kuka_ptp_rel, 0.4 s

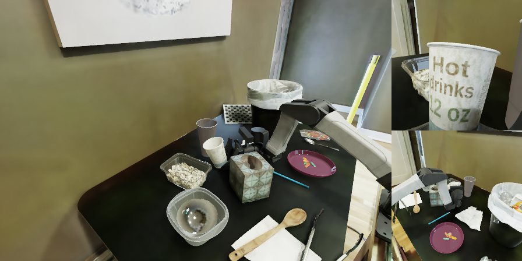R joints -11 157 80 71 -67 -8, 536 52 29, 56 83 -4, 83 -56 4, 63. Camera 138 604 546, 62 -63 -46, -72 -69 -3

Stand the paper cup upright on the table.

PTP_REL {A1 0.05, A2 1.99, A3 1.18, A4 0.90, A5 0.13, A6 0.25}
GRIP(60.7)
